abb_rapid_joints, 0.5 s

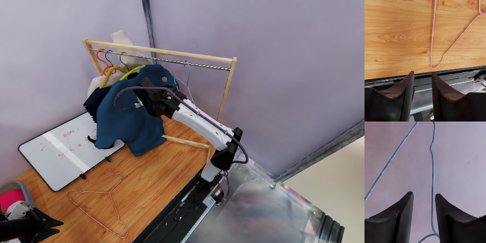R joints 16 83 103 -62 61 -62, 322 -385 433, 59 -74 -32, 34 -14 93, 31. L joints 6 104 86 -73 20 -11, 301 273 137, 1 -34 -94, 29 -90 33, 23. Camera -69 -51 834, 45 -44 -77, -70 -71 0
T_ROB_R: MoveAbsJ [16.1,83.2,103.2,-61.8,60.6,-61.9], vmax, fine, tool0;
T_ROB_R: g_MoveTo 31.4;
T_ROB_L: MoveAbsJ [5.9,103.9,85.9,-73.3,19.9,-10.8], vmax, fine, tool0;
T_ROB_L: g_MoveTo 23.4;

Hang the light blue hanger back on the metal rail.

T_ROB_R: MoveAbsJ [34.6,62.6,88.5,-44.8,51.0,-76.2], vmax, fine, tool0;
T_ROB_R: g_MoveTo 31.7;
T_ROB_L: g_MoveTo 23.7;
